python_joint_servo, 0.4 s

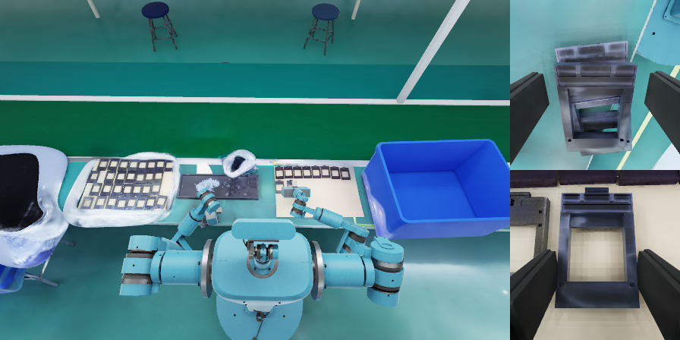R joints 130 -84 20 89 8 -83 -112, 527 -178 19, 56 4 -82, 4 -100 -2, 51. L joints -98 -93 137 -120 -5 128 24, 349 257 25, 0 -1 -100, -96 -27 0, 65. Camera -166 12 1403, 51 2 -86, 2 -100 -1
right.servo_j([2.264, -1.467, 0.343, 1.549, 0.135, -1.446, -1.947])
right.gripper.move(0.051)
left.servo_j([-1.715, -1.623, 2.391, -2.098, -0.089, 2.226, 0.421])
left.gripper.move(0.065)

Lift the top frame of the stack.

right.servo_j([2.264, -1.477, 0.336, 1.532, 0.129, -1.440, -1.945])
right.gripper.move(0.040)
left.servo_j([-1.711, -1.619, 2.391, -2.092, -0.087, 2.214, 0.424])
left.gripper.move(0.066)
